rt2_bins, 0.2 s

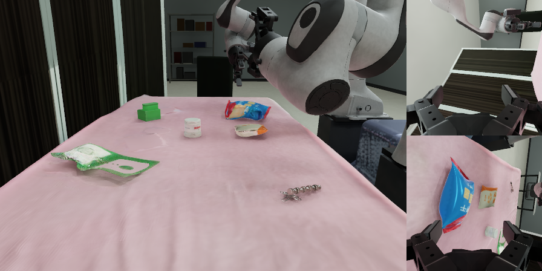R 410 -293 147, -9 81 -58, -5 58 82, 85. L 412 160 288, 30 -90 30, 9 -29 -95, 85. Camera 470 911 266, 7 -95 -30, -100 -8 0

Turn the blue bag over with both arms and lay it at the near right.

0 128 127 133 128 128 128 0 128 128 128 128 128 128 0
